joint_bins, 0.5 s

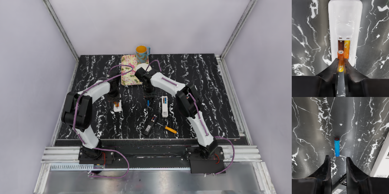R joints 42 133 112 -61 7 41, 339 8 51, 20 0 -98, 1 -100 0, 25. L joints -17 100 65 -41 -8 -23, 317 223 52, 26 6 -96, 13 -99 -3, 9. Camera -176 14 958, 50 1 -86, 0 -100 -1

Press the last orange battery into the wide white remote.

128 128 127 129 128 128 66 128 128 129 128 129 129 0
